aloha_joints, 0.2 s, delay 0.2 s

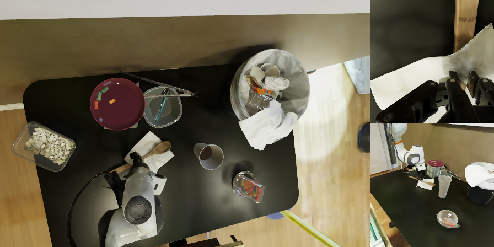R joints 23 42 -7 -121 14 170 74, 572 146 21, 15 2 -99, 93 34 14, 17. Camera 761 100 821, -6 -20 -98, -7 -98 21
[0.410, 0.732, -0.120, -2.112, 0.247, 2.974, 1.295, 0.19]

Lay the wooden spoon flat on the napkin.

[0.422, 0.735, -0.133, -2.102, 0.247, 2.956, 1.300, 0.35]
